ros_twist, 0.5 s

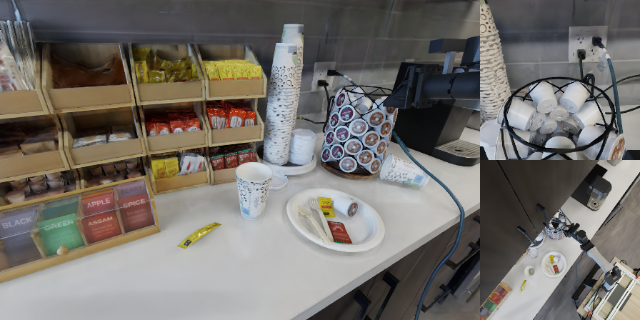R 576 -125 249, 98 -6 -19, -6 -100 -1, 40. Camera 180 544 405, 79 -39 -47, -43 -90 2

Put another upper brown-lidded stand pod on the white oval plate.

twist: {linear: {x: -0.101, y: 0.012, z: 0.039}, angular: {x: 0.01, y: -0.02, z: 0.01}}
gripper: {position: 0.022}
